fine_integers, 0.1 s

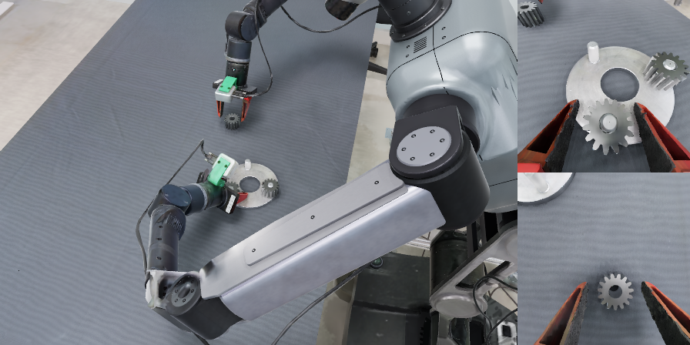R 411 -204 48, 3 42 -91, 100 -9 0, 58. L 342 22 18, -32 -74 -60, -92 39 1, 57. Camera 122 614 829, 17 -62 -77, -97 -26 0
41147,-20420,4765,-20726,-18941,-4562,5773,34165,2176,1842,12746,-18993,6211,5741

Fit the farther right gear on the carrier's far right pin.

41257,-20719,4675,-20812,-18894,-4587,5780,34487,2642,1339,12812,-19237,6247,5756
